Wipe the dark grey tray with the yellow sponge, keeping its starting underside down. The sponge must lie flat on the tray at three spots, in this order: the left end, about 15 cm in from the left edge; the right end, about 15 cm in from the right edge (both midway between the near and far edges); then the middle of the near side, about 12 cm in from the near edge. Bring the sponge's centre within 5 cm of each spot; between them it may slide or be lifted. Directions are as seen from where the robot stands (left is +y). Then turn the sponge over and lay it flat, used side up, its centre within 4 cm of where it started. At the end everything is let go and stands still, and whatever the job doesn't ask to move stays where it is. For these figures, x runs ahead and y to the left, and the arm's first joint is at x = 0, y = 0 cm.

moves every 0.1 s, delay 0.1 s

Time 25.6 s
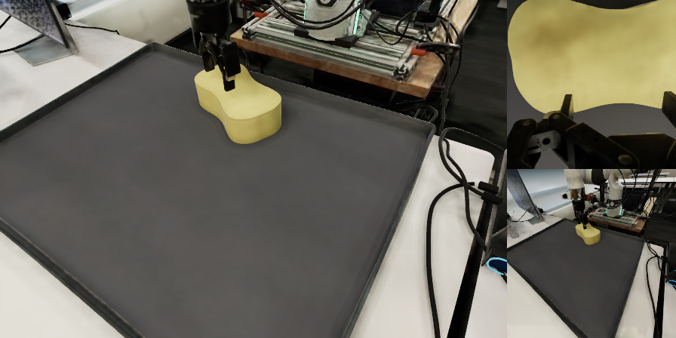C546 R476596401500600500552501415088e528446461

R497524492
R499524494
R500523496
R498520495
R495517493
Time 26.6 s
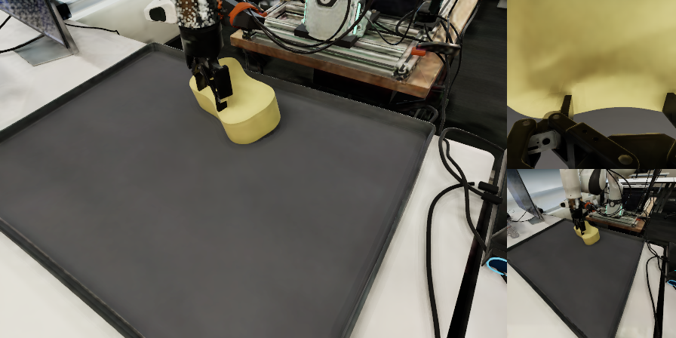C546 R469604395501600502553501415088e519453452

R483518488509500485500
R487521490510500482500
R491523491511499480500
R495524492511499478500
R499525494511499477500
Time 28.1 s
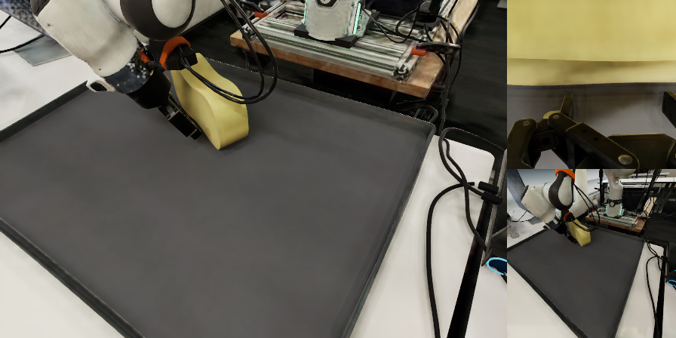C546 R457611389533591526554504416088e503470440

R496426488482485509500
R505415495478475512500
R523423509476457511500
R536435522477443510500
R545457531480432509500
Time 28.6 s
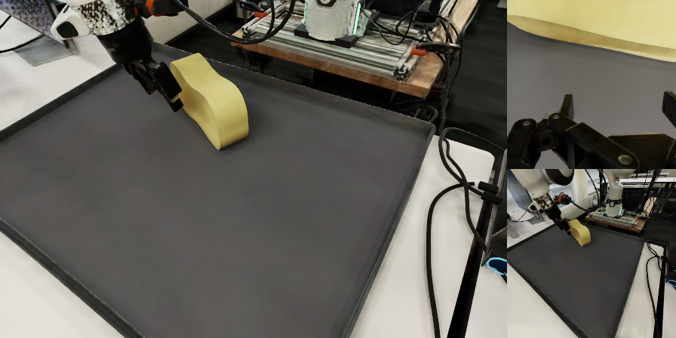C546 R454589384515598511579495440088e512458449

R548474535484426508500
R547489536488425507500
R545498535491425506500
R532503528494436505500
R520504520496447503500
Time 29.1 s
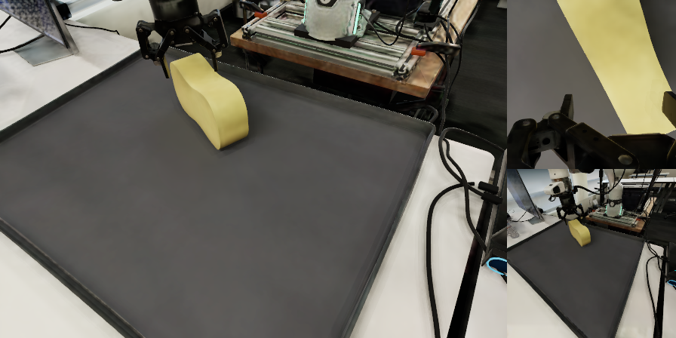C546 R469585393502600502595498532088e526447461

R510501513498466502500
R505499508498480501500
R503497505499490501500
R503496504499494501500
R503496504499496501500
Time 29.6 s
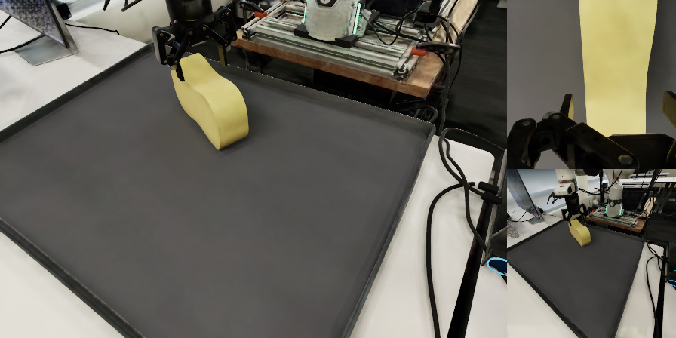C546 R470586395501600502586498551088e529446463

R503496504498497501500
R503496504
R503496504
R503496502
R502498500
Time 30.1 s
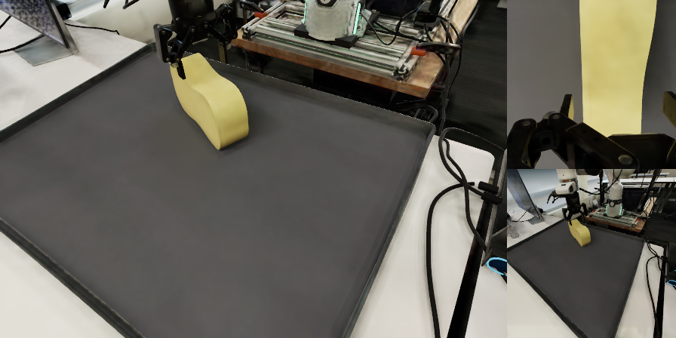C546 R470586396500600501584500554088e530445464

hold
hold
R500501498
hold
hold
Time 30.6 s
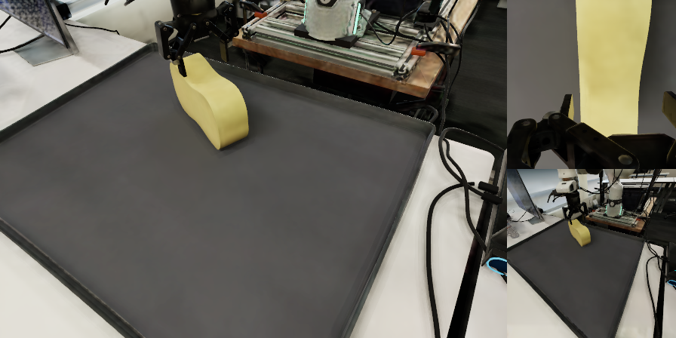C546 R471585396500600500585500553088e530445464

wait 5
R495512502
R491523506
R492533506
R493539506
R495535504
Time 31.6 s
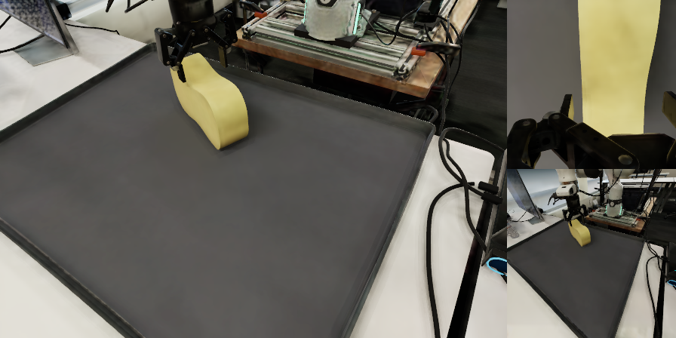C546 R470591397500600499585500553088e527446462

R496529503
R496518503502499501460
R495510502502499501460
R495504501502500501460
R495502501501500501460
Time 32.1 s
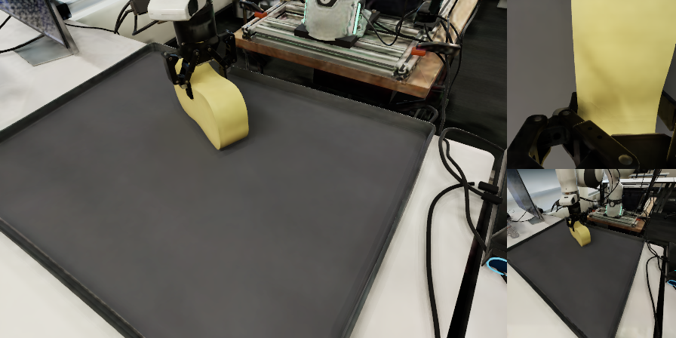C546 R470598397501600499585499553066e522449459

R495501501501500501460
R495502501501500501460
R496502501501500501460
R496502501501500501460
R498502500501501501460
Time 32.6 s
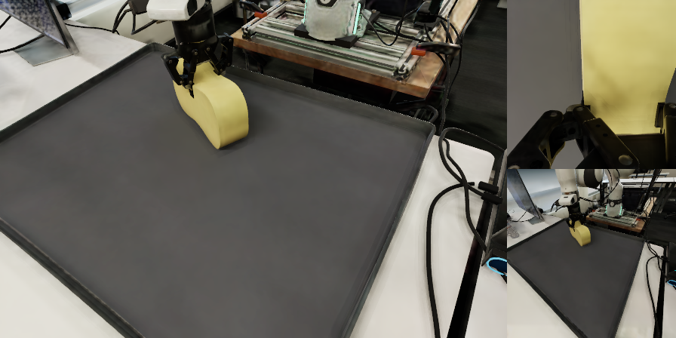C546 R469598398501600500584500554056e522449459

R499502499
hold
hold
hold
hold
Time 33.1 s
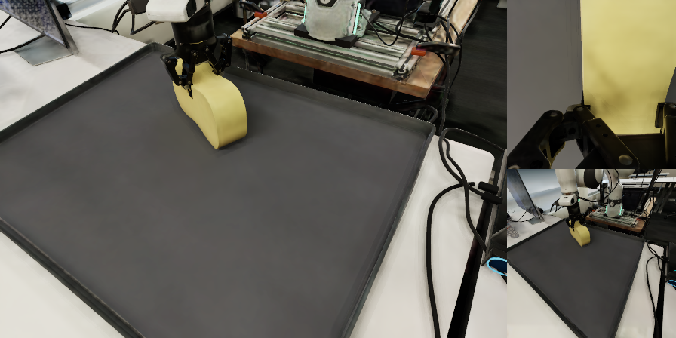C546 R469598398500600500584500554056e522449459

hold
hold
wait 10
R501493499
R501484499
R502479501502500496490
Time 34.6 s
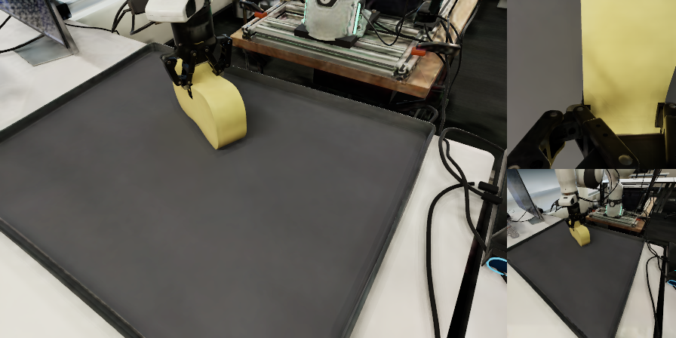C546 R468598397500600500585500553056e522449458

R504474503504501492490
R507473509507502485490
R510474512509502479490
R511477515512501474490
R510482517513501470490
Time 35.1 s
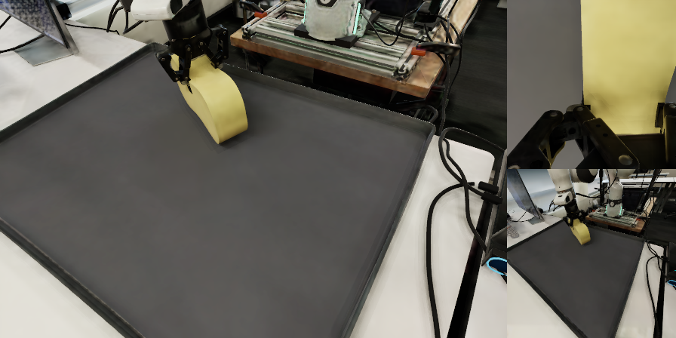C546 R470592399515598510586483548056e519450457

R509489516513501467490
R508495514513502465490
R508499512513502464490
R508500510513502464490
R507501507511501467490
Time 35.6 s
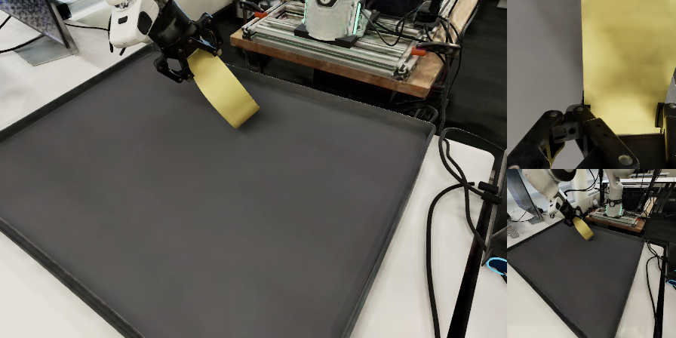C546 R474592406549583528575444534056e508459451

R506501504509501470490
R505502501506501476490
R503503499503501481490
R502500498500501486490
R504501496498501490490
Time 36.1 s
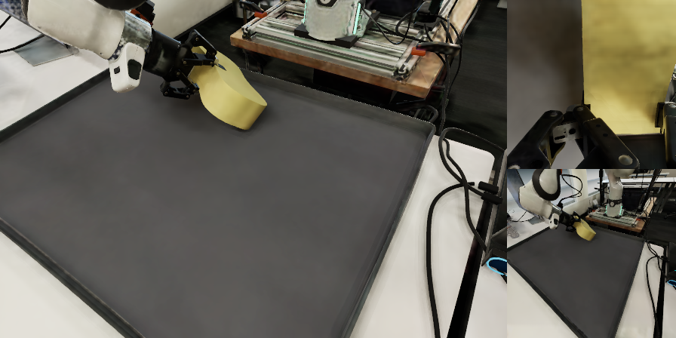C546 R474598408567565537560424524056e495473444

R505499495496500492490
R506498494496500494490
R506498494495500495490
R507497494495500495490
R507497494495500495490
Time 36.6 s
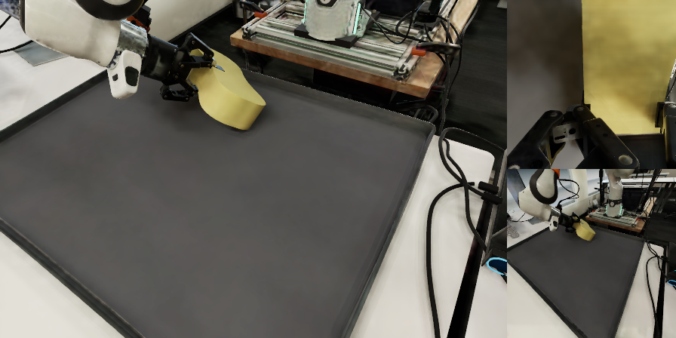C546 R474598409569563537559422523056e492477443

R507497494495500495490
R507497494495500495490
R507497494495500495490
R507497494495500495490
R507497494495500495490
R507497494495500495490
R507497494495500495490
R507497494495500495490
R507498493495500495532
R506500493495500495532
R504503492495500495532
R501504491495500496525
R495502489495500496517
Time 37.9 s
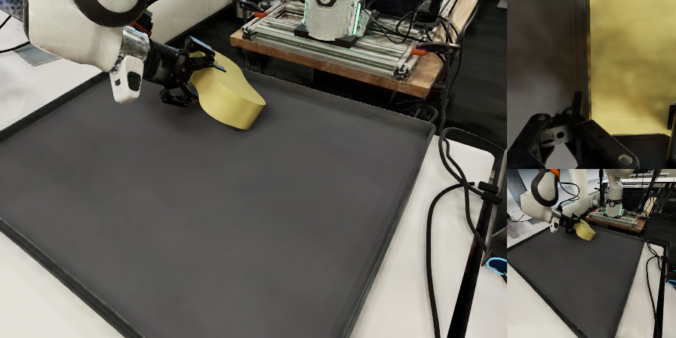C546 R474602408569562537558422523080e491479443

R491500488495500496508
R488498487495500496500
R486496487495500496500
R483493487495500496500
R481490488496499496500
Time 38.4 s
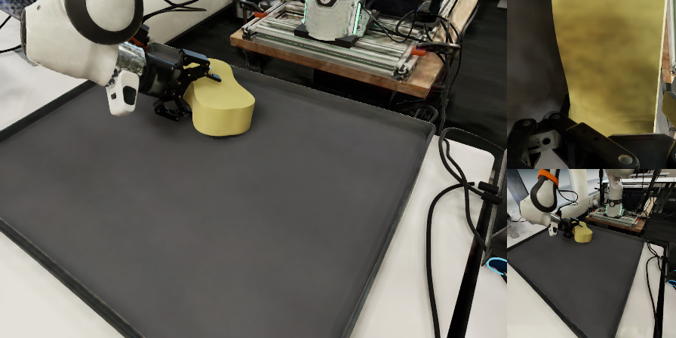C546 R470607405569563536559423523088e489484441

R478484488496499495500
R475479488497499495500
R472466488497499495500
R470455487497499495500
R471440488497499495500
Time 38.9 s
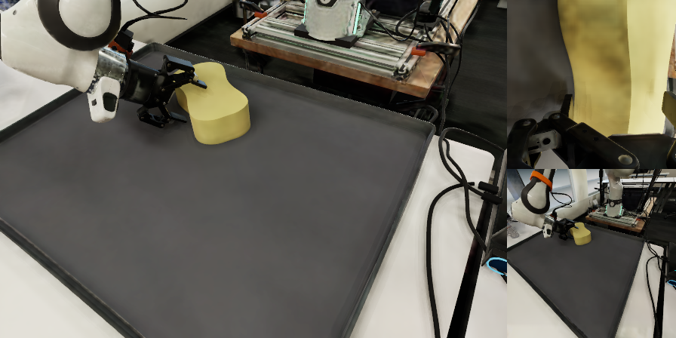C546 R462605400569563535559423524088e486490439

R473430489497499495500
R478432492498499496500
R483437495498499496500
R490453498498499496500
R496466501498499496500
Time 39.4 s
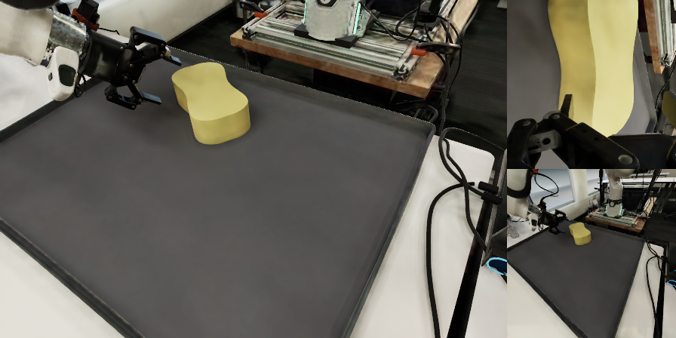C546 R454588396569563535559423524088e486491439

R500475503498499495500
R501479504498499495500
R501480504498499495500
R501480503498499496500
R500483502497500496500
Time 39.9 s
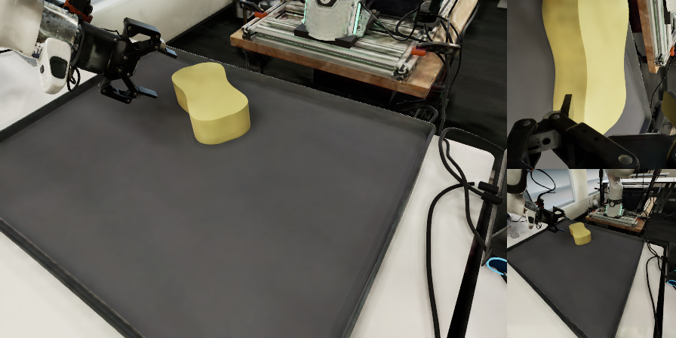C546 R454585396570562536557422524088e486491439

R500487501497500497500
R501492501497500498500
R502495500497500498500
R503497499
R504498499
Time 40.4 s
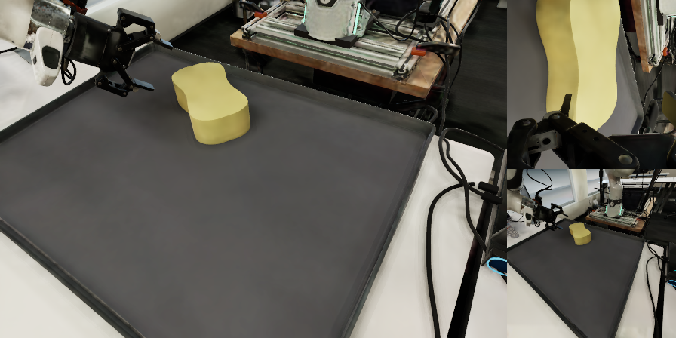C546 R453582396571561534555421526088e485491440

R503499499
R503499500
R502499501
R502500502
R502500502
